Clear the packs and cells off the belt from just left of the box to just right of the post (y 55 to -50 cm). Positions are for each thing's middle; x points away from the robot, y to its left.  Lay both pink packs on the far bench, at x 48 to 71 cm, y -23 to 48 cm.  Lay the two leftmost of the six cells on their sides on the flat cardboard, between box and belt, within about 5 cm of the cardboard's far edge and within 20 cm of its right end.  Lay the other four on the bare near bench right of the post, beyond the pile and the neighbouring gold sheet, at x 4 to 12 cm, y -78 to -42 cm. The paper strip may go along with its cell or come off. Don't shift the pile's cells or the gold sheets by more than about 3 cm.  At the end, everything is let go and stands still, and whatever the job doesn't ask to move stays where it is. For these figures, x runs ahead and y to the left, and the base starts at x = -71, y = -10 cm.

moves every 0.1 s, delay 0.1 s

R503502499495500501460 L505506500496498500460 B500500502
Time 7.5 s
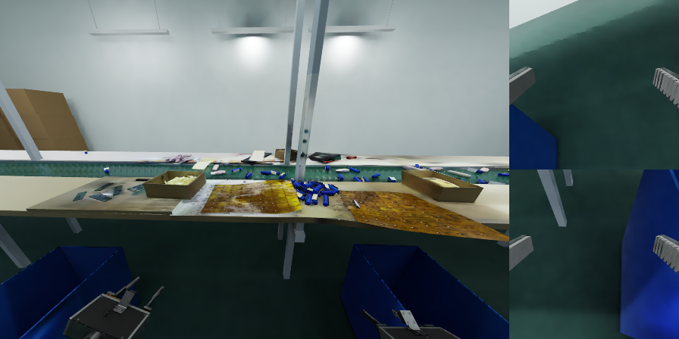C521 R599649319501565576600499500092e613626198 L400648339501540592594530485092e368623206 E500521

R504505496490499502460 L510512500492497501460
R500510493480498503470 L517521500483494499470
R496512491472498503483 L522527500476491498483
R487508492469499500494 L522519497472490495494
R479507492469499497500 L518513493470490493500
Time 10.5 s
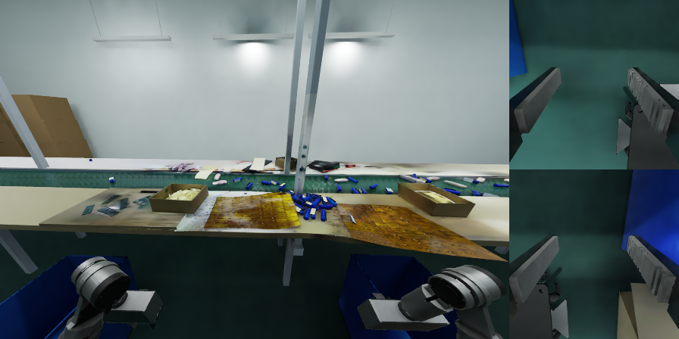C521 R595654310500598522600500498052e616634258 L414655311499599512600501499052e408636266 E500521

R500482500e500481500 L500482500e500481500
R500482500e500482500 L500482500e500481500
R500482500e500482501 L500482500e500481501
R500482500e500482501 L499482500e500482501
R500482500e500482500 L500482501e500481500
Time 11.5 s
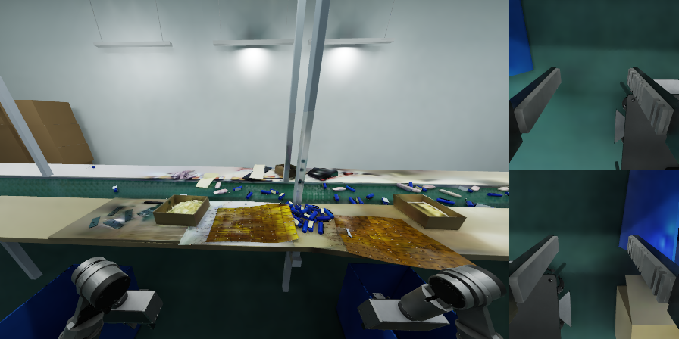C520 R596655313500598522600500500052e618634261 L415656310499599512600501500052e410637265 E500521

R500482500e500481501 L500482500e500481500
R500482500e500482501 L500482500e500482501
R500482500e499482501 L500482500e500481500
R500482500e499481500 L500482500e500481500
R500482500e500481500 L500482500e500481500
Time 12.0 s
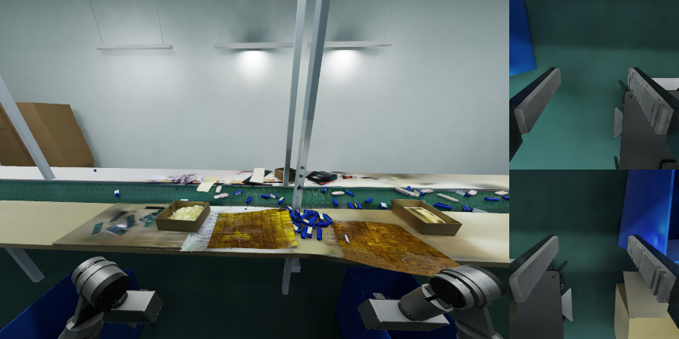C520 R598655313500598522600500498052e619635261 L417656313499599512600501499052e412637268 E500521

R500482500e500481501 L500482500e500481500
R500482500e500482501 L500482500e500481501
R500482500e500482501 L500482500e500481501
R500482500e500481500 L500482500e500481500
R500482500e500481500 L500482500e500481500
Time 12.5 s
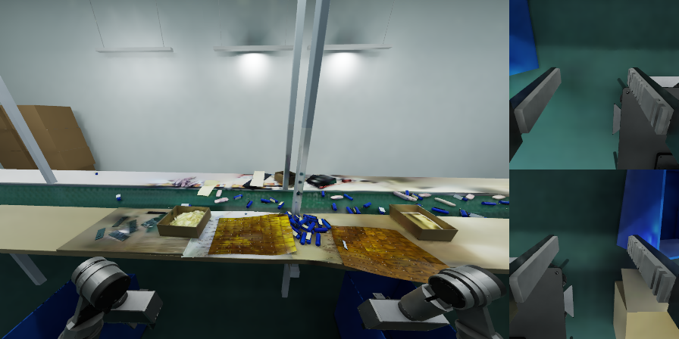C520 R594655308500598522600500497052e614635256 L413656311499599512600501497052e407637266 E500521

R500482500e499482500 L500482500e500481500
R500482500e499482500 L500482500e500481501
R500482500e500482501 L500482500e500481501
R500482500e500481500 L500482500e501481500
R499482500e500481500 L500482500e500481500
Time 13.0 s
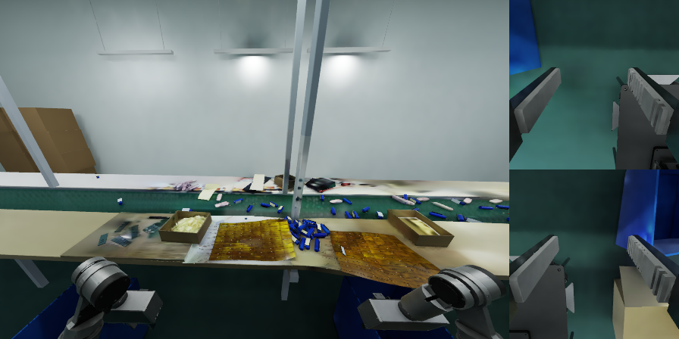C522 R593658311500598522600500499052e614637260 L411659311499599512600501499052e406639266 E500521

R500482500e500481500 L500482500e500481501
R500482500e500482500 L500482500e500481501
R500482500e500482500 L500482500e500481501
R500482500e500482500 L500482500e500481501
R500482500e500482500 L500482500e500481500
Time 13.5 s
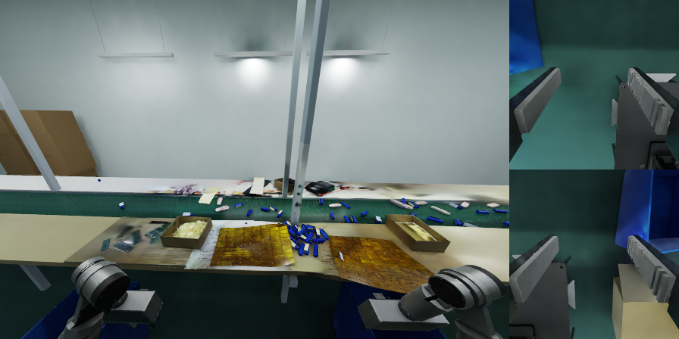C521 R592655310501598522600500496052e613634258 L411655314499599512600501497052e405636269 E500521

R500482500e500482500 L500482500e500481500
R500482500e500482500 L500482500e500482500
R500482500e500482500 L500482500e501482500
R500482500e500482500 L500482500e501482500
R500482500e500482500 L500482500e500482500
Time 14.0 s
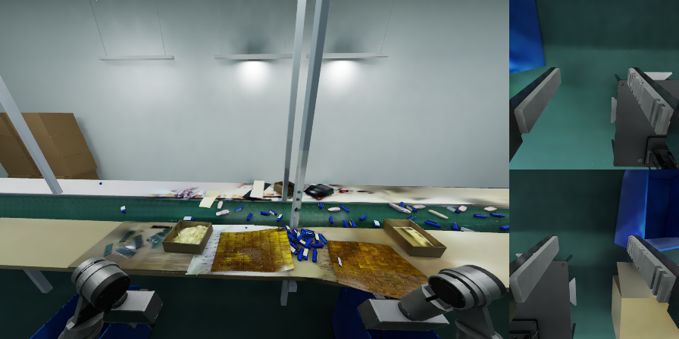C522 R596656307500598522600500500052e618636256 L415657305499599512600501500052e411638259 E500521

R500482500e500482500 L500482500e500482500
R500482500e500482500 L500482500e500482500
R500482499e500482500 L500482500e500482500
R500482500e500482500 L500482500e500482500
R500482500e500482500 L500482500e500482500
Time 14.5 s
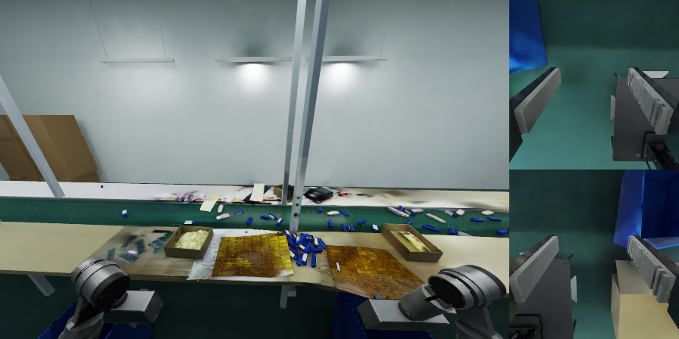C521 R592658312500598522600500498052e613637260 L411659312499599512600501499052e406640267 E500521

R500482500e500482500 L500482500e500482500
R500482500e500482500 L500482500e500482500
R500482500e500482500 L500482500e500482500
R500482500e500482500 L500482500e500482500
R500488500e500488500 L500488500e500488500
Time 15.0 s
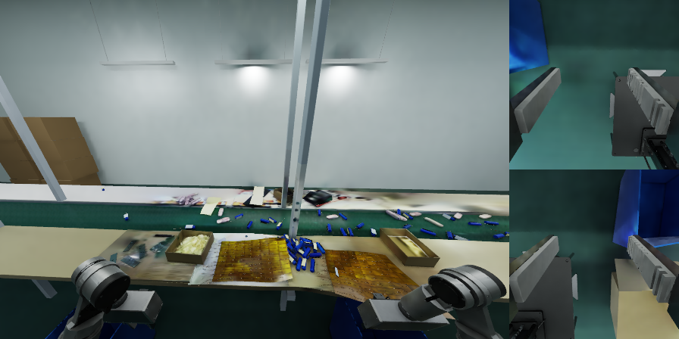C521 R594650313500598522600500499052e615630262 L413651313499599512600501499052e408633268 E500521

R500495500e500495500 L500495500e500495500
Re500498500 Le500498499
Re500499500 Le500498499
Re499499499 Le499499499
Re500499499 Le500498499
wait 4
E572625
E572625
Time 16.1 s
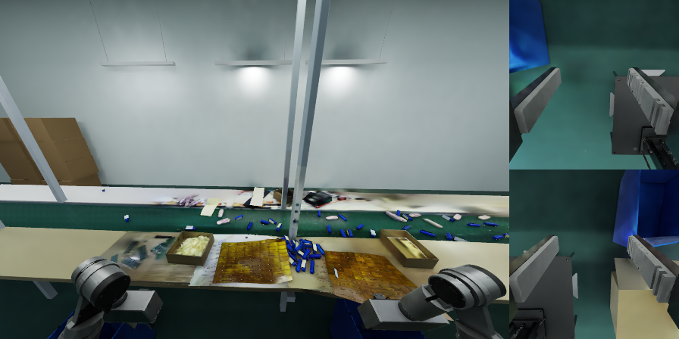C521 R595657310500598522600500498052e616636259 L414658312499599512600501499052e409638267 E501523

E528581
E501523
hold
hold
B504503498
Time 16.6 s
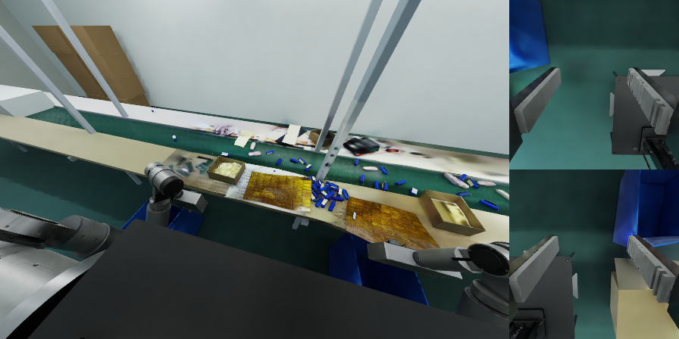C547 R608651279506598521596500473052e616631224 L434652326502599512596501473052e417633285 E514546

B508506495
B512508494
B515510493
B515510492
B515511492
B515511492
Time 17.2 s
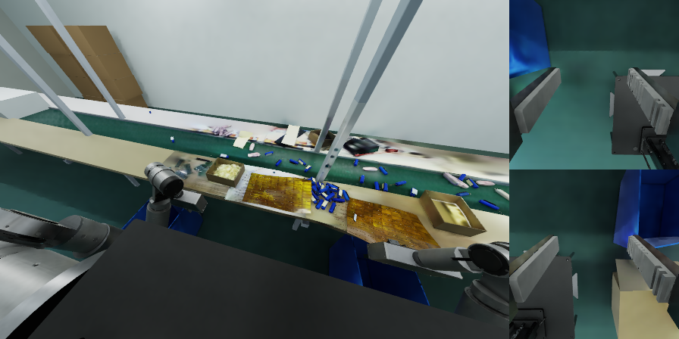C546 R608651279505598521596500474052e615631224 L433652325502599512597501474052e416633282 E514546

B515511493
B516511493
B516511492
B515511492
B515511492
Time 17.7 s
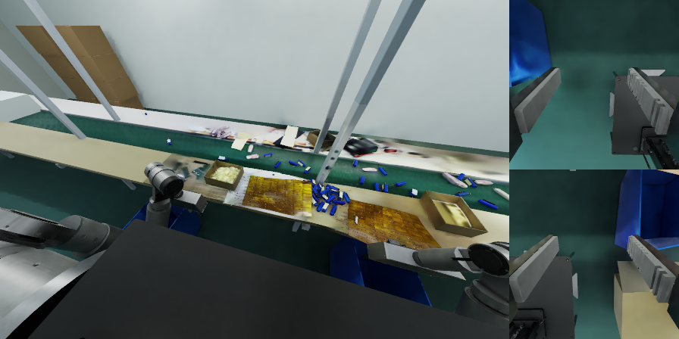C545 R608648284506598521596500473052e615628229 L433649332502599512596501473052e417630289 E514546

B515510492
B515510492
B515510492
B515511492
B515511492
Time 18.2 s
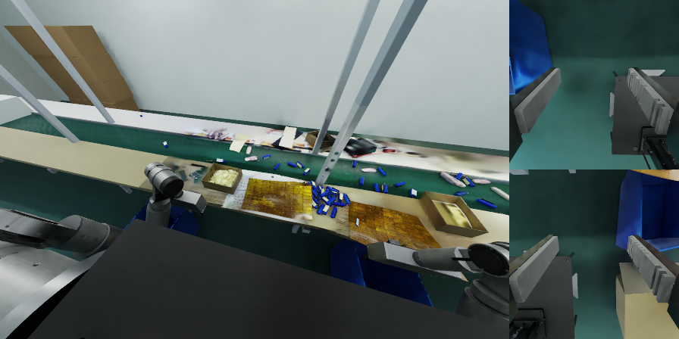C546 R610650282505598521596500473052e618629227 L435650329502599512596501474052e419631287 E514546

B515511492
B515511492
B515511492
B515511492
B516511492
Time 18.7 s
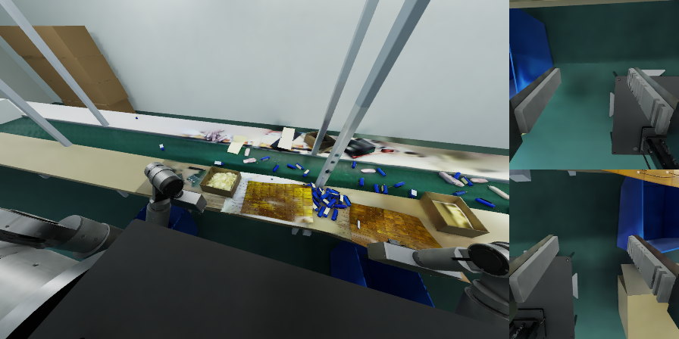C545 R612644287505598521597500474052e620624232 L436645332502599512597501475052e421626289 E514546

B516511492
B516511493
B515511493
B515510492
B515510492
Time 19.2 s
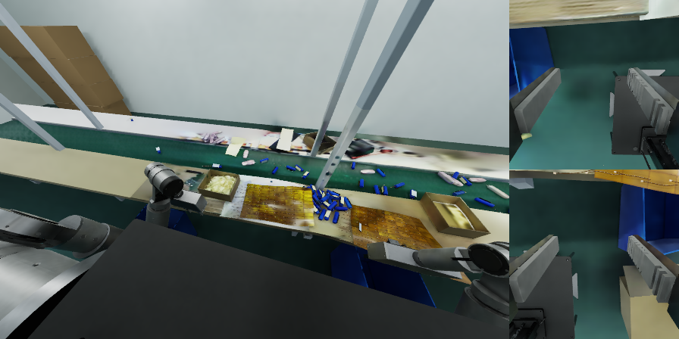C545 R610650282506598521596500473052e617629227 L435651329502599512596501473052e419632287 E514546

B515510492
B515511492
B515511492
B515511492
B515511492
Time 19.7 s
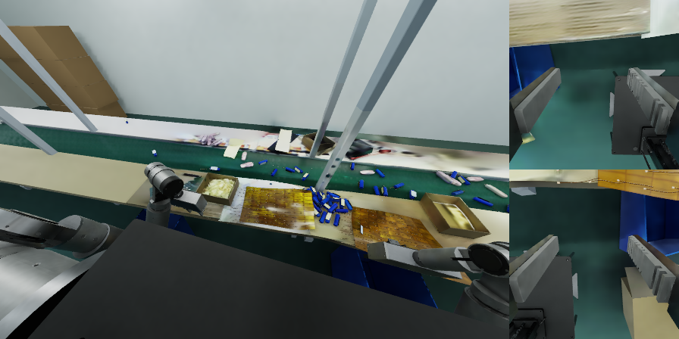C546 R608651284505598521597500474052e616630229 L432651329502599512597501475052e417632286 E514546

B515511492
B515511492
B515511492
B515511492
B515511492
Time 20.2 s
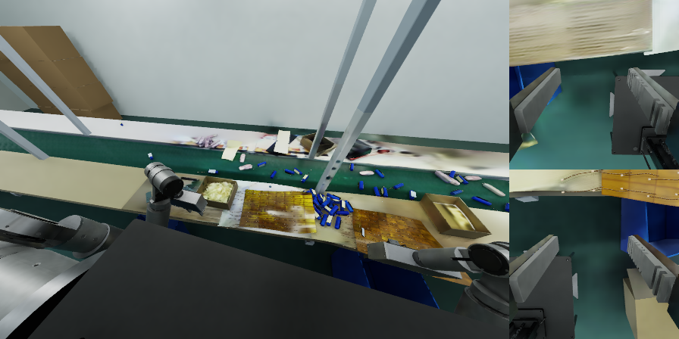C546 R612650285505598521596500474052e620630230 L437651331502599512597501474052e421632289 E514546

B515511493
B515510493
B515510492
B515510492
B515511492
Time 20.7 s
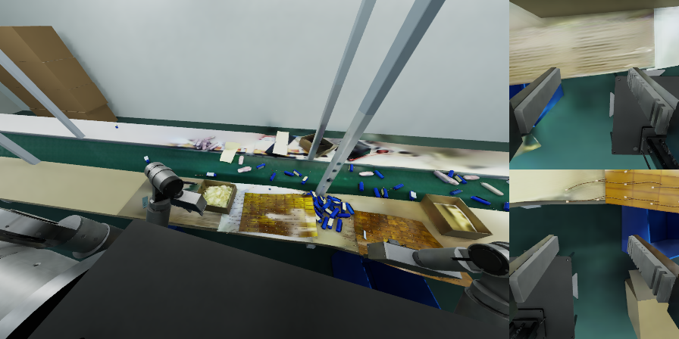C546 R609651283505598521596500474052e617630228 L434651328502599512597501474052e418632286 E514546

B515511492
B515511492
B515511492
B515511492
B515511492
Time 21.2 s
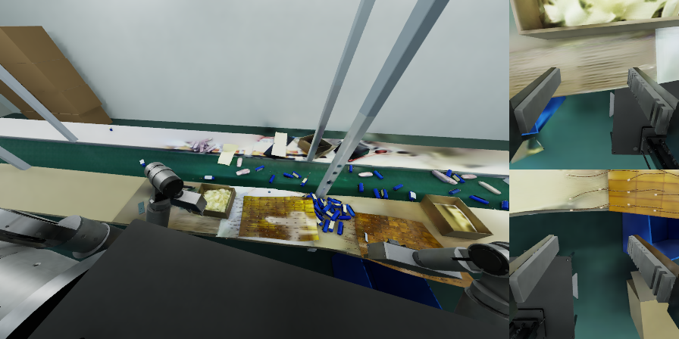C545 R611649280506598521596500473052e618628225 L436650328502599512596501473052e420630286 E514546

B515511493
B515511493
B515511492
B515511492
B515511492
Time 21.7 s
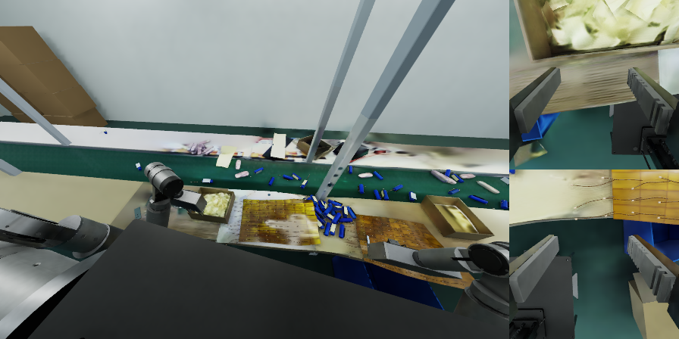C546 R610649281506598521596500473052e617629226 L435650329502599512596501473052e418631287 E514546

B515511492
B515511492
B516510492
B516510492
B515510492
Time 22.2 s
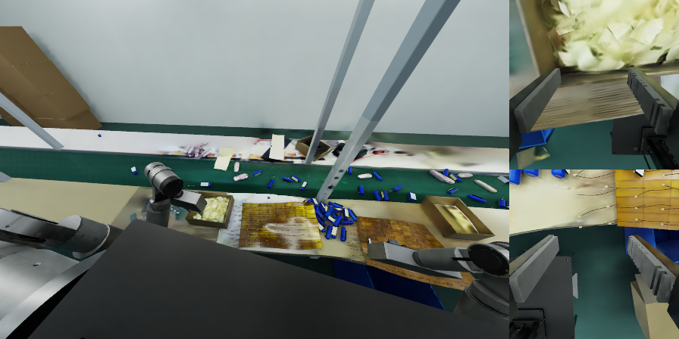C546 R607650282506598521596500473052e615629227 L432650329502599512596501473052e416631287 E514546

B515511492
B515511492
B515511492
B515511492
B515511492
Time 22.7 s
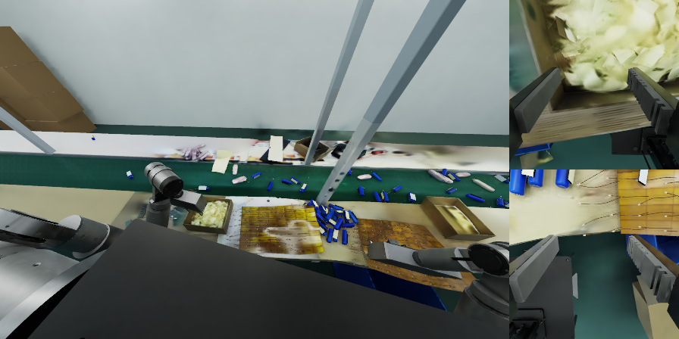C547 R611653280506598521596500473052e618632225 L436653328502599512596501473052e420634286 E514546

B515511492
B515511493
B515511493
B515511492
B515511492
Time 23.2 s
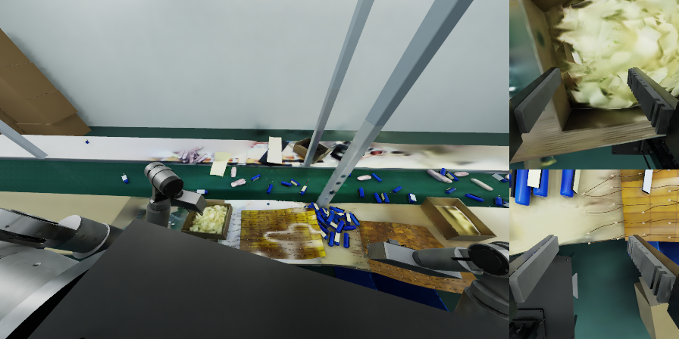C545 R609649279506598521596500472052e616629224 L434650328502599512596501472052e418631286 E514546

B515511492
B515511492
B515511492
B515511492
B515511492
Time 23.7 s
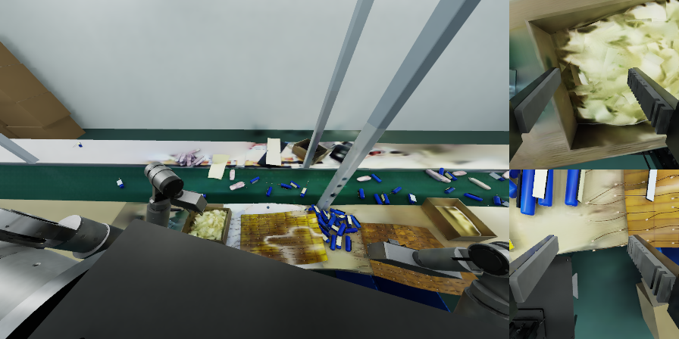C546 R609651282505598521596500474052e617630227 L434652327502599512597501474052e418632285 E514546

B515510492
B515510492
B515510492
B515511492
B515511492
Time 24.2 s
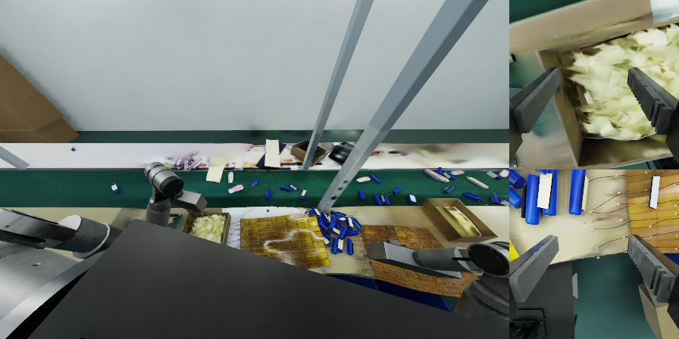C546 R609650282506598521596500473052e617629227 L435650329502599512596501473052e418631287 E514546

B515511492
B515511493
B515511493
B515511492
B515511492
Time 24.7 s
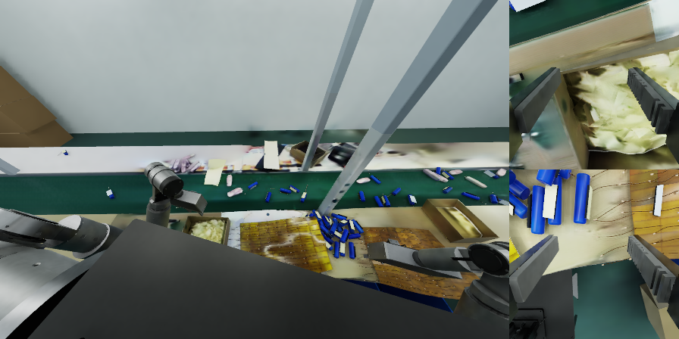C546 R611653281505598521596500474052e619633226 L436654327502599512597501474052e420635285 E514546

B515511492
B515511492
B515511492
B515511492
B515511492
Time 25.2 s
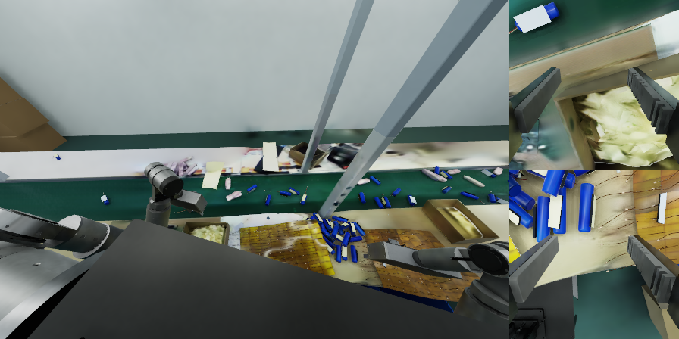C546 R608649282505598521596500473052e615628227 L433650328502599512597501474052e417630286 E514546

B515511492
B515511492
B515511492
B515511492
B515511493
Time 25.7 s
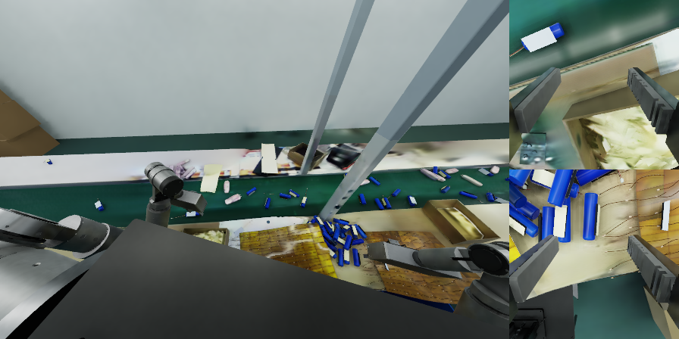C545 R610651283505598521596500474052e618630228 L435652328502599512597501474052e419633286 E514546

B515511493
B515511492
B515511492
B515511492
B515510492
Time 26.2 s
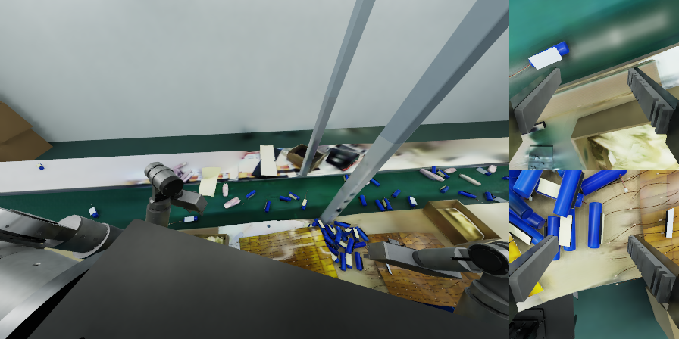C546 R609651282505598521596500474052e617631227 L434652328502599512597501474052e418633286 E514546

B515510492
B515510492
B515511492
B510508495
B506506497
